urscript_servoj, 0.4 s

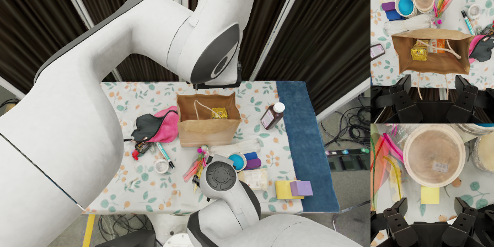R joints 36 -6 -9 -171 -5 164 8, 281 -103 65, 0 -1 -100, -37 -93 1, 74. L joints -29 9 -4 -97 4 110 97, 537 -81 366, 8 0 -100, -7 100 0, 70. Camera 206 -37 874, 38 4 -92, 4 -100 -3
servoj([0.6222, -0.1134, -0.1593, -2.9816, -0.0895, 2.8644, 0.1424]) # right
rq_move(32) # right
servoj([-0.4988, 0.1651, -0.0770, -1.6849, 0.0665, 1.9188, 1.6946]) # left
rq_move(44) # left

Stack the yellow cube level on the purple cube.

servoj([0.6457, -0.0395, -0.1655, -2.9751, -0.0321, 2.9352, 0.1127]) # right
rq_move(87) # right
rq_move(46) # left
